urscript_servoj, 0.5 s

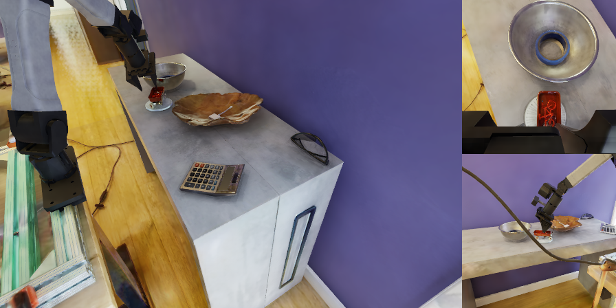R joints 47 117 77 -17 -3 -16, 314 337 80, 32 43 -84, 88 -46 10, 55. Camera 118 -530 433, 41 65 -64, 83 -56 -4
servoj([0.8267, 2.0461, 1.3400, -0.3043, -0.0569, -0.2788])
rq_move(65)

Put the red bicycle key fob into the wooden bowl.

servoj([0.7950, 2.1219, 1.5657, -0.5703, -0.1862, -0.7403])
rq_move(70)
